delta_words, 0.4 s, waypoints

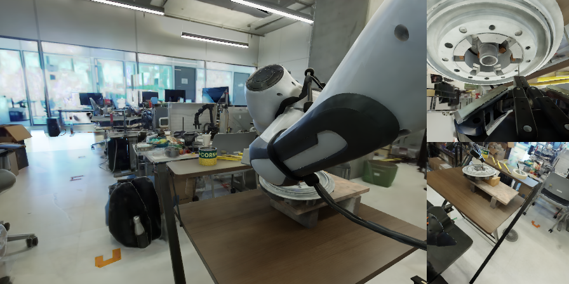R 214 180 611, 36 65 67, -87 -3 50, 3. Camera 358, 0 20 98, 100 -2 0

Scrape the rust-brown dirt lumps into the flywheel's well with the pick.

R left 2 down 1 away 3 tipaway 0 close 3
